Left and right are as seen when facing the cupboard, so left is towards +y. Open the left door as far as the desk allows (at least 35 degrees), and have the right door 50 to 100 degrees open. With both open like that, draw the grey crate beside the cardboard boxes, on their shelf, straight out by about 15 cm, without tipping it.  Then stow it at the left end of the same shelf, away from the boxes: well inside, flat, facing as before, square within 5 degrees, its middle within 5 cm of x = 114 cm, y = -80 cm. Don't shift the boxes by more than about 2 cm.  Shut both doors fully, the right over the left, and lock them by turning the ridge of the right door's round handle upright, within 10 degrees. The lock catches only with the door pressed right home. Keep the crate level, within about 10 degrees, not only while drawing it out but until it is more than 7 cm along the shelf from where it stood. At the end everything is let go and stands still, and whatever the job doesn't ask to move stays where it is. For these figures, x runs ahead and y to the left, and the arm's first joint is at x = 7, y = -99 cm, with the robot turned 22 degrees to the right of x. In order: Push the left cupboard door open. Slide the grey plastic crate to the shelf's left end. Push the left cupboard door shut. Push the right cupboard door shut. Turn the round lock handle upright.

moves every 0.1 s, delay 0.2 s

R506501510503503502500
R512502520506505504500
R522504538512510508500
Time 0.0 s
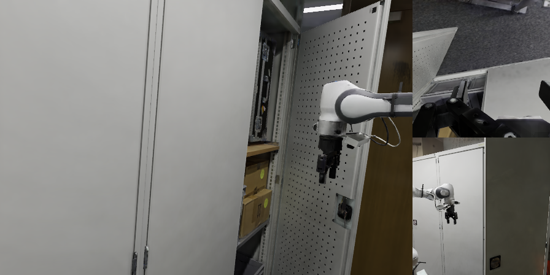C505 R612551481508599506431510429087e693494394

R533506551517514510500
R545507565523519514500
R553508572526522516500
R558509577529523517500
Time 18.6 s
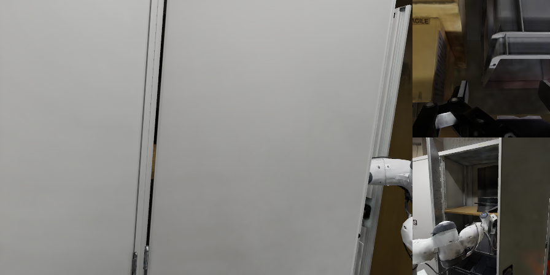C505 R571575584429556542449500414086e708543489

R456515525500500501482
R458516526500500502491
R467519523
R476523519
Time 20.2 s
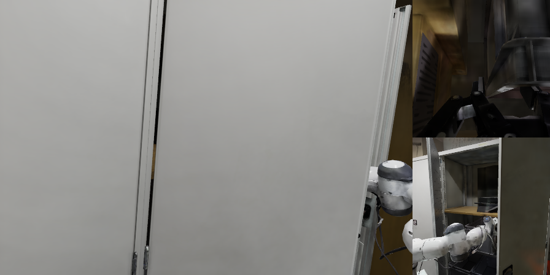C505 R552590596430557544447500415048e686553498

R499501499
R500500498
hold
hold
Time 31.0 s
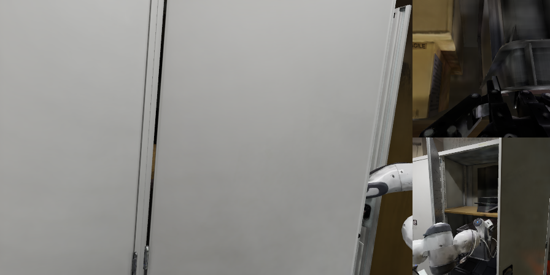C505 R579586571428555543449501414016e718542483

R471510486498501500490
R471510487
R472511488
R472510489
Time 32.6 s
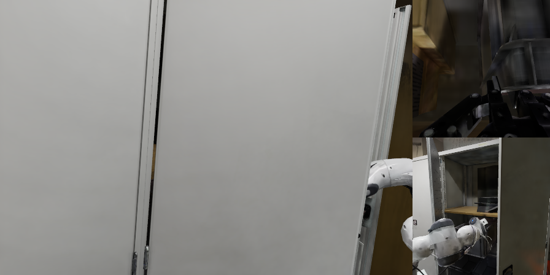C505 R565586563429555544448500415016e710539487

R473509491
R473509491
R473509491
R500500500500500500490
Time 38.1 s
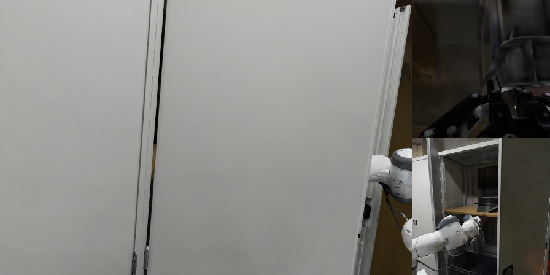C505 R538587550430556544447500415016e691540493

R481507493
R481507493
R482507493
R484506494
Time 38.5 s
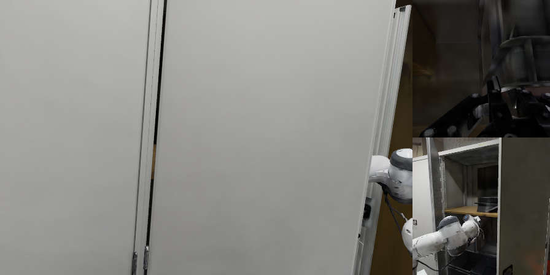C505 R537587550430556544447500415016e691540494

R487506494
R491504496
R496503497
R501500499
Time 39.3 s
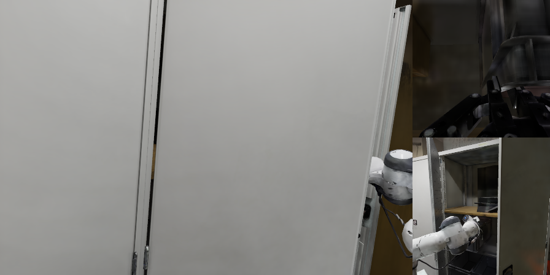C505 R532590548429556543448499415015e686542495

hold
R502499500
R503499501
R503499501
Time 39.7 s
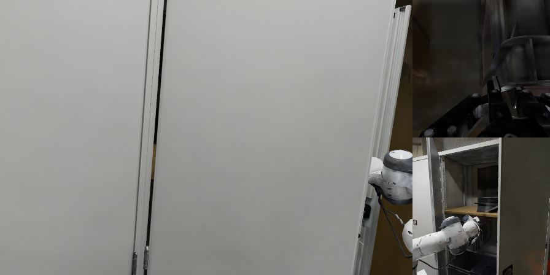C505 R531590547429556543448498415015e686542495

R500498499
R497498498
R495498497
R492498496
R490498495
R489498494
R489498494
R489498494
R489498495
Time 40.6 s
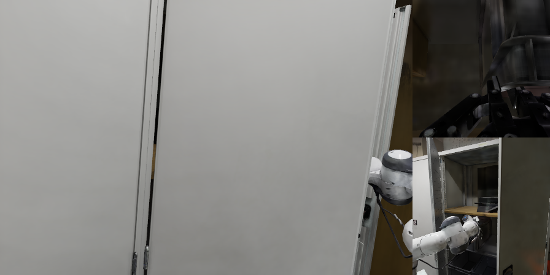C505 R529590547429556542448498415016e684542495

R489498495
R490498496
R490498496
R490498496501500499490
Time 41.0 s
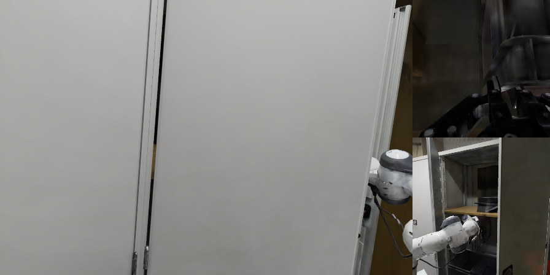C505 R526590545429556542448498415016e682542496

R490498496
R489498496
R489498496
R490498496
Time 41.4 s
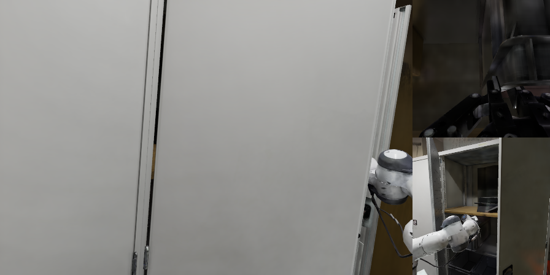C505 R524589543429556542448499415016e680542496

R490498496
R490498497
R490498497
R490498497
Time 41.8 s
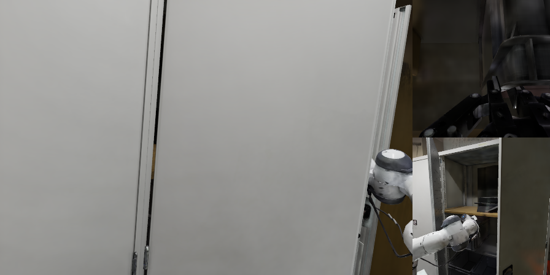C505 R521589542429557542448499414016e678542496

R490498497
R490498497
R490499498
R490499498
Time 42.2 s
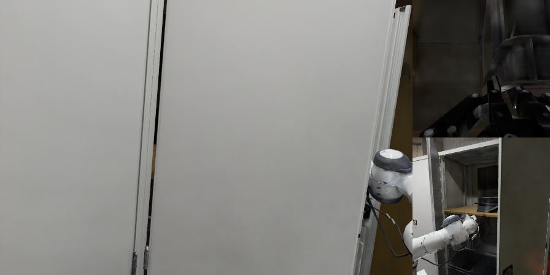C505 R519589541429557542448499414016e676542496

R489499498
R489499498
R489500498
R490500498
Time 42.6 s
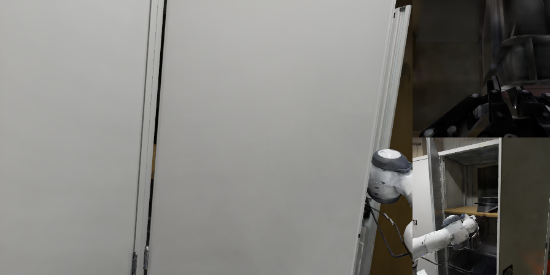C505 R516589539429557542448499414016e674542496

R490500498
R490499498
R490499499
R490499499
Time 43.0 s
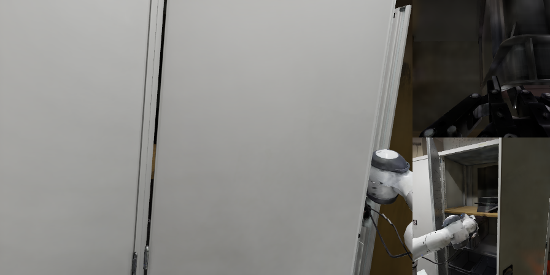C505 R513589538429557542448499414015e671543496

R490499499
R489499498
R489500498
R489500498
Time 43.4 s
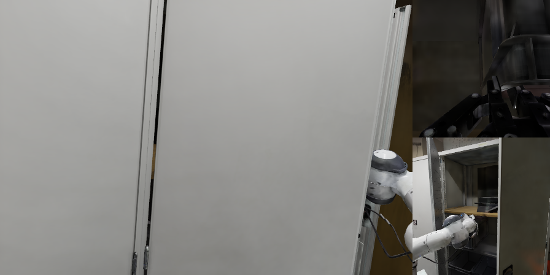C505 R511589537429557542448499414015e669543496

R490499499
R490499499
R490499499
R490499499
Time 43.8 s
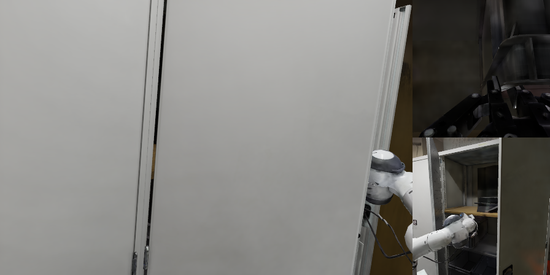C505 R508589535429557542448499414015e667544496

R490499499
R492499500
R495498502
R497498503
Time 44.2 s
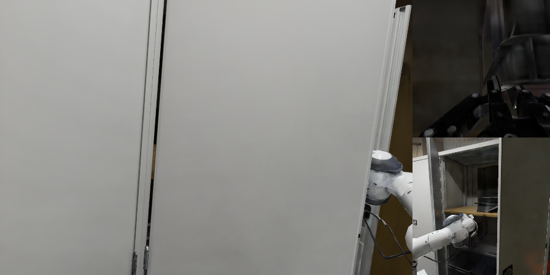C505 R505589534429557542448499414015e665544496

R499498504
R500498505
R500498505
R500498505
R500498505
R500498504
R500497504
R500498504
R501498504
R501498504
R501498503
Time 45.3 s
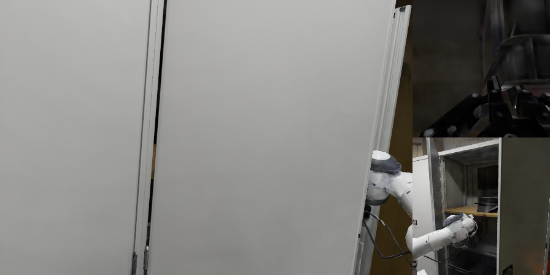C505 R504589534429557542448499414015e663545495

R501498503
R502499505
R504501507
R505502508
R506503510
R506503509501501500529
R505501508501500500529
R505501507501500500528
R508512505499501498519
R511523502498501496511
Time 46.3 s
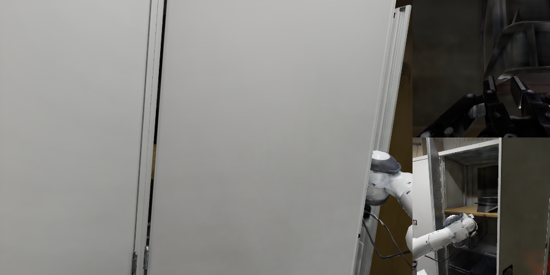C505 R503585536428554543449500414029e663545495

R512527501497501496500
R512526500497501496500
R511521499497501497500
R508513497498500498500
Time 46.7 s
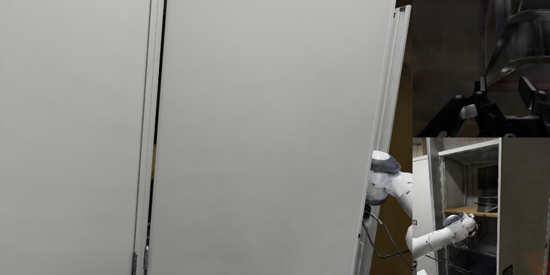C505 R503586537428553544448501414044e663545495

R506506497
R504501498
R503499499
R501498499
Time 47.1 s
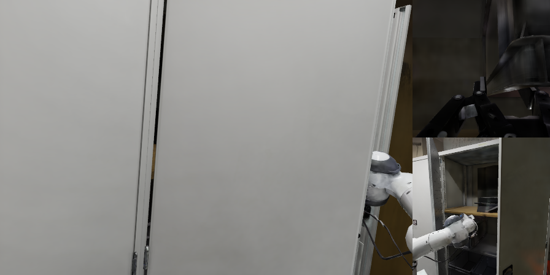C505 R505590537429556543448501414044e664545496

R501489499
R501480499
R502471499
R505465499
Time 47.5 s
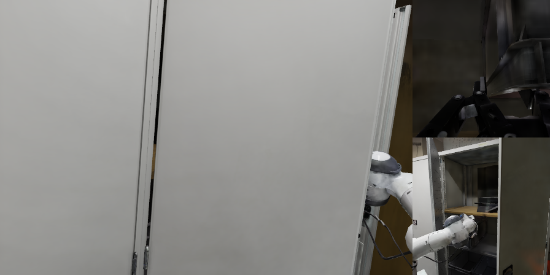C505 R506590536429556543448500414044e664545496

R516468497502498498500
R526472494502496497500
R545476490503493496500
R560478485503490496500
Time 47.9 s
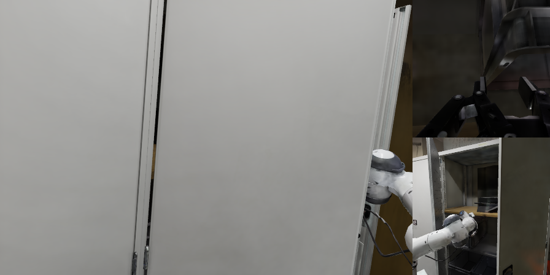C505 R506582535427555541449497414044e666543495

R575477479502486497500
R585475475502484497500
R591472469502483495460
R592469464502484493460
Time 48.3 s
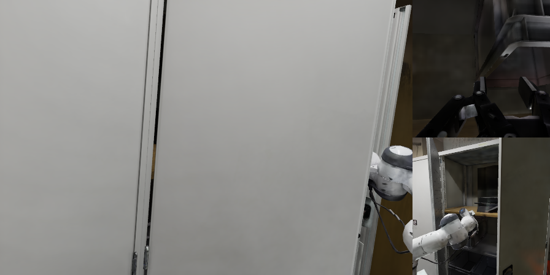C505 R522573532425557533458497409044e683538493

R591465458502485491460
R590463455501486489468
R590461453501486487477
R590459454500486488486
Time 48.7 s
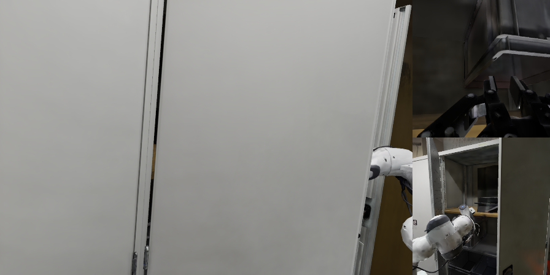C505 R545564525424560523470498405023e707534486

R590457455500485489500
R590456457499485490500
R590455458499485491500
R589455459498486491500
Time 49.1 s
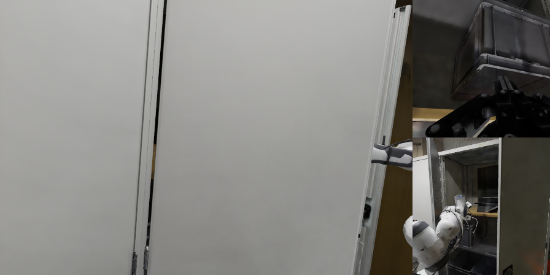C505 R572551512432571515481502402000e728534472

R588457458498487491500
R588458458498488491500
R584464454499490493500e527515464
R581469450499492495500e527516459
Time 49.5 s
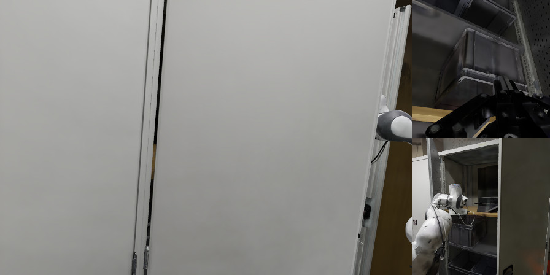C505 R599538497440580505494501400000e740541461

R575480444500495497500
R571488439501497499500
R557495435e527532446
R545500433e523533447
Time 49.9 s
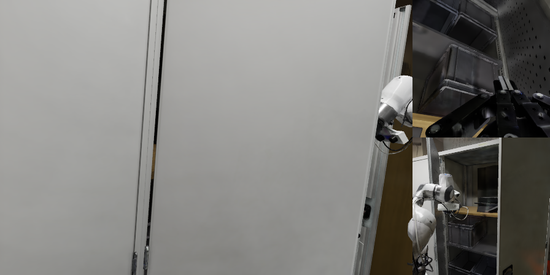C505 R625528478447584498503499400000e749546448

R529503433
R517503433
R508502437e508516464
R504501440e506512469
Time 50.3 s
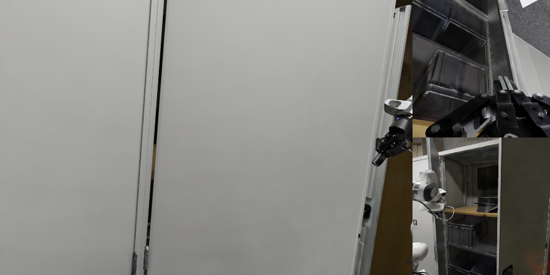C505 R638527456447585497505500400000e755552433

R494500454499503502500
R484498466499503502500
R469496480499503503500
R457494489499502503500
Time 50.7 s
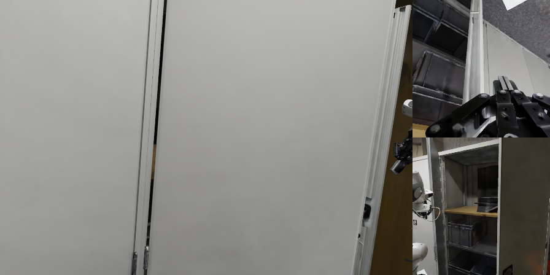C505 R638529438448585498506501400000e756554425

R458493495499502502500e492467498
R462492497e491466498
R475491499
R485489501
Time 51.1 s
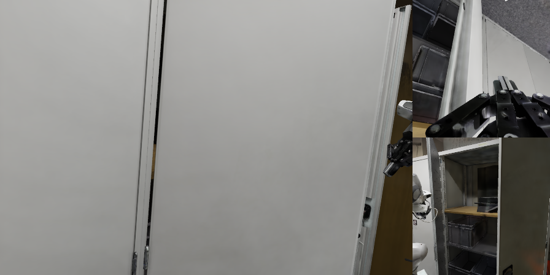C505 R629530433446584498506501400000e756550423

R493489501499502502500
R496487502499502503500
R497487502499502503500
R497487502499502503500
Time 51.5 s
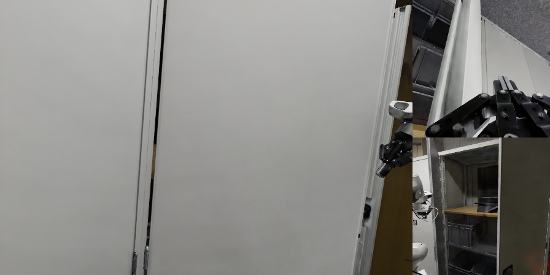C505 R624531433448585497506501400000e754545423

R499488502500502503500
R499491502
R500494501
R500498501
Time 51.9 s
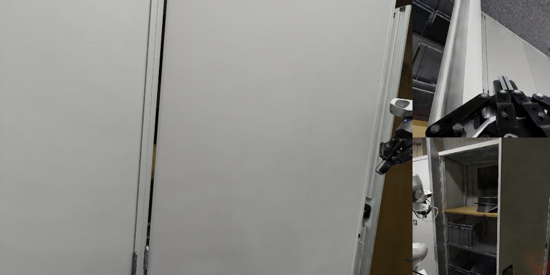C505 R624528433446584497505500400000e754545423

hold
hold
hold
hold
